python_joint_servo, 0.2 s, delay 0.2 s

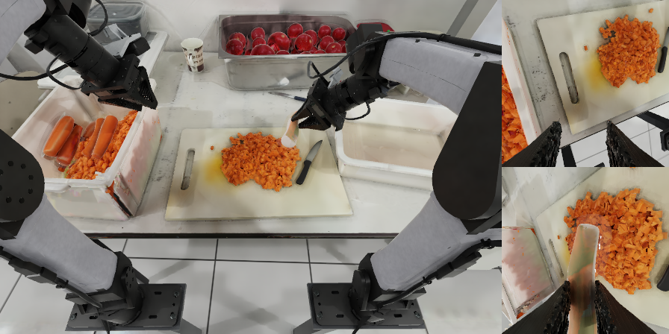R joints 1 94 75 -52 -36 30, 358 -120 167, 26 59 -76, -29 -70 -65, 23. L joints 7 92 97 -83 23 16, 321 204 243, 23 -36 -90, -24 -92 31, 40. Camera -82 -2 562, 61 -1 -79, -1 -100 1
right.servo_j([0.026, 1.641, 1.317, -0.906, -0.633, 0.527])
right.gripper.move(0.023)
left.servo_j([0.117, 1.610, 1.696, -1.445, 0.402, 0.278])
left.gripper.move(0.040)

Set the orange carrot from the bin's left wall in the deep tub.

right.servo_j([0.216, 1.455, 1.171, -0.598, -0.567, 0.895])
right.gripper.move(0.000)
left.servo_j([-0.035, 1.664, 1.656, -1.416, 0.586, 0.131])
left.gripper.move(0.068)
